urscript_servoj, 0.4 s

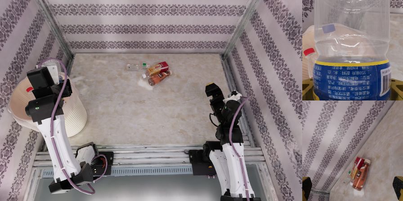R joints -1 25 29 -14 -5 60, 258 -297 263, 98 6 -18, -12 -50 -85, 93. L joints 19 55 84 -65 -5 9, 231 400 364, 73 36 -58, 31 -93 -19, 60. Camera -181 25 950, 49 -3 -87, -3 -100 2
servoj([-0.0259, 0.4318, 0.5087, -0.2495, -0.0949, 1.0396]) # right
rq_move(0) # right
servoj([0.3284, 0.9646, 1.4698, -1.1332, -0.0870, 0.1575]) # left
rq_move(91) # left

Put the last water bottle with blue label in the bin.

servoj([0.5194, 0.8933, 1.3975, -1.0335, 0.1192, 0.2755]) # left
rq_move(155) # left
